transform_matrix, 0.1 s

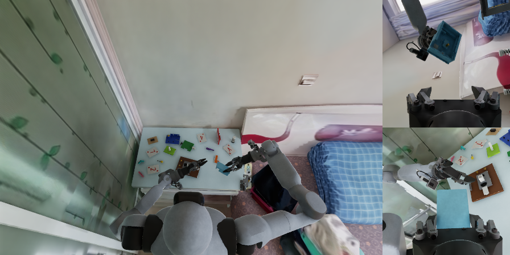R 401 -193 211, -19 81 -56, 80 -20 -56, 63. L 462 -77 196, 40 -88 27, 27 -17 -95, 79. Camera -103 -24 1396, 56 3 -83, 3 -100 -2
right matrix: 0.568 0.801 -0.189 0.401 0.557 -0.205 0.805 -0.193 0.607 -0.562 -0.562 0.211; gripper: 0.063
left matrix: -0.877 0.268 0.398 0.462 -0.450 -0.173 -0.876 -0.077 -0.166 -0.948 0.272 0.196; gripper: 0.079

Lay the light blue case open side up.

right matrix: 0.567 0.801 -0.190 0.402 0.558 -0.204 0.804 -0.194 0.606 -0.562 -0.563 0.211; gripper: 0.049
left matrix: -0.854 0.400 0.332 0.456 -0.422 -0.161 -0.892 -0.090 -0.304 -0.902 0.307 0.199
